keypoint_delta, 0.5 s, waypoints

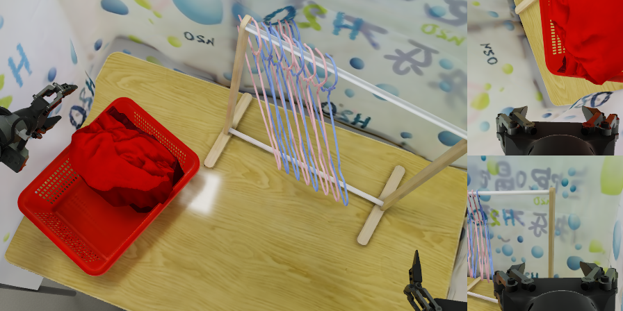R 352 878 93, 12 31 94, 99 3 -13, 89. L -355 1019 434, 33 72 61, -55 67 -50, 89. Camera 1231, 0 96 30, 100 0 0

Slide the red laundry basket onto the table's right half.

L485511505463503493483526497
